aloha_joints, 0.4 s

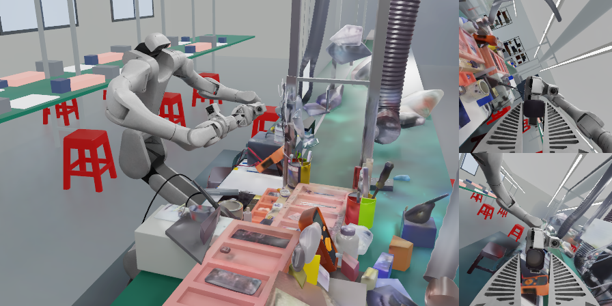R joints 3 -80 -106 -116 38 43 33, 349 23 332, -4 99 -12, 86 10 50, 54. L joints 75 60 7 -106 -97 57 -54, 351 47 329, 4 -99 12, -40 10 91, 39. Camera 964 -1731 859, -32 88 -34, 94 34 0
[1.304, 1.048, 0.114, -1.847, -1.699, 0.986, -0.944, 0.33, 0.054, -1.392, -1.851, -2.030, 0.661, 0.754, 0.573, 0.45]

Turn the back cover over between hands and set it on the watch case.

[1.304, 1.048, 0.114, -1.847, -1.699, 0.986, -0.944, 0.26, 0.061, -1.417, -1.849, -1.944, 0.749, 0.828, 0.706, 0.46]
